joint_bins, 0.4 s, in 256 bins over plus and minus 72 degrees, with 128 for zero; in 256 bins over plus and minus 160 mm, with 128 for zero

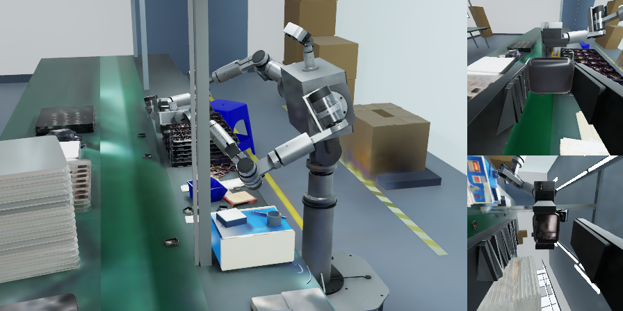R joints -32 52 58 -59 -15 -75 -6, 637 -95 305, -14 96 24, 3 -24 97, 56. L joints 14 76 -58 -79 -81 45 26, 638 -44 317, 15 -96 -24, -99 -15 -1, 44. Base. Head 0 55. Camera 823 2118 931, -19 -92 -34, -98 20 0

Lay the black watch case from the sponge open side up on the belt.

130 129 128 130 127 128 129 197 128 128 128 128 128 128 128 116 128 128 128 128 128
